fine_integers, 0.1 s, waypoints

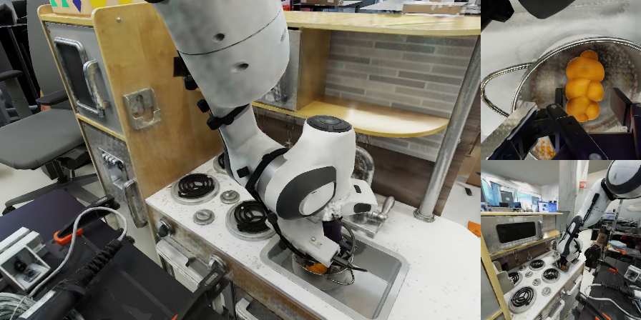R 638 -132 28, 8 0 -100, 9 100 1, 53. Camera 209 -314 572, 62 58 -53, 66 -75 -5
63815,-13155,2789,1342,30570,26,5328

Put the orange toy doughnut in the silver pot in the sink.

63336,-13146,9076,1438,30547,-15,5485
